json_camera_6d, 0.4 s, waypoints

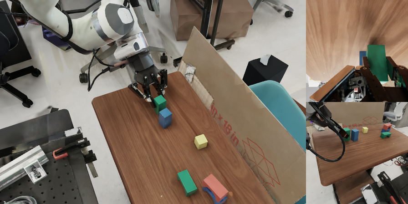R 15 0 883, 39 90 18, 83 -43 37, 29. Camera 727, 0 -64 -77
{"arm": {"position": [0.015, 0.000, 0.883], "rotation": [-0.406, -0.005, 0.914, 0.827, -0.427, 0.365], "gripper": 0.029}}

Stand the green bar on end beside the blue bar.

{"arm": {"position": [0.016, 0.001, 0.875], "rotation": [-0.379, -0.008, 0.926, 0.842, -0.419, 0.341], "gripper": 0.000}}
